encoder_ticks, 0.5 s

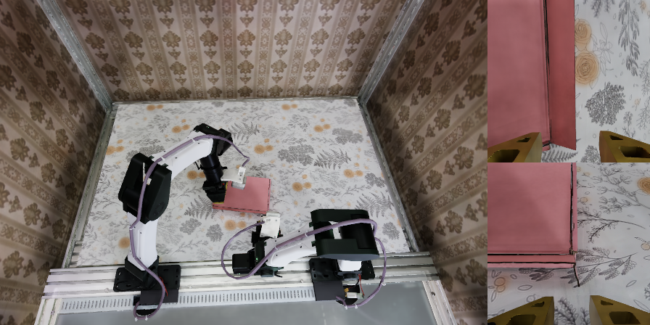R joints 88 104 43 -39 59 100, 152 -80 39, 86 -11 -50, -13 -99 1, 19. L joints -34 115 90 -80 24 65, 230 71 94, -43 -20 -88, -90 14 41, 30. Camera -146 25 935, 52 -3 -86, -5 -100 1
3052,3233,2538,1609,2720,3187,19,1663,3357,3073,1143,2319,2785,30

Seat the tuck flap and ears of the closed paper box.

3074,3246,2563,1539,2707,3257,20,1663,3357,3073,1143,2319,2785,30
